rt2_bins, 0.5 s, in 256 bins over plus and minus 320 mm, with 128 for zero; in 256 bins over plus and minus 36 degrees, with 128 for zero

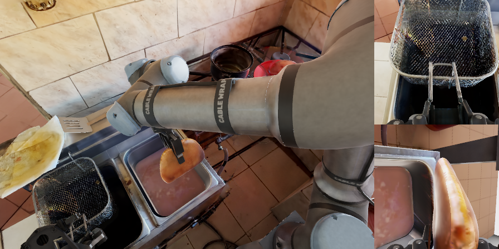R 411 -138 951, -65 0 -76, -76 0 65, 43. L 348 197 956, 50 3 -86, 7 -100 0, 40. Camera 156 1 1562, 47 -32 -82, -56 -83 0

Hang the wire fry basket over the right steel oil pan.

0 126 98 140 130 117 196 132 121 125 133 126 127 126 255
